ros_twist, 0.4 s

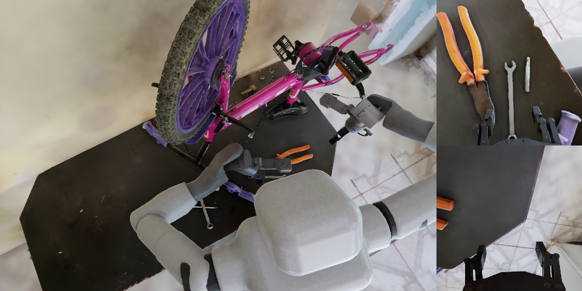R 317 -360 82, 11 -4 -99, 46 -88 9, 72. L 252 -52 58, -10 -44 -89, -96 26 -2, 57. Camera 36 151 1221, 31 -5 -95, -28 -96 -3

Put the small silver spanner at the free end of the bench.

right_twist: {linear: {x: 0.000, y: 0.000, z: 0.000}, angular: {x: 0.00, y: 0.00, z: 0.00}}
right_gripper: {position: 0.072}
left_twist: {linear: {x: -0.006, y: -0.005, z: -0.008}, angular: {x: 0.06, y: 0.01, z: -0.05}}
left_gripper: {position: 0.056}
